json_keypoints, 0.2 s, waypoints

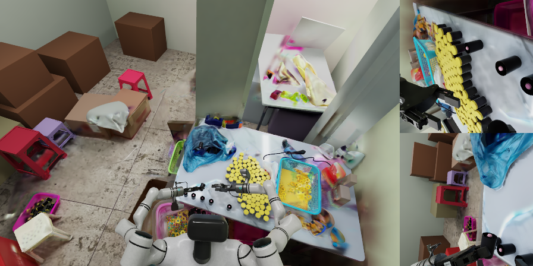R 393 -81 168, 16 87 -47, 1 -47 -88, 49. L 401 11 128, 35 -84 -40, 18 48 -86, 29. Camera -114 29 1328, 63 1 -78, 5 -100 3
{"right": {"points": [373.4, -185.2, 224.0, 392.6, -64.4, 198.6, 393.3, -97.2, 137.7]}, "left": {"points": [358.8, 112.2, 176.1, 405.6, 22.7, 106.7, 396.9, -0.9, 148.4]}}

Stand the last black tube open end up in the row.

{"right": {"points": [373.6, -185.3, 224.0, 392.7, -64.2, 199.2, 393.5, -97.6, 137.1]}, "left": {"points": [357.1, 110.4, 174.7, 404.4, 14.2, 119.8, 393.3, 3.5, 132.6]}}
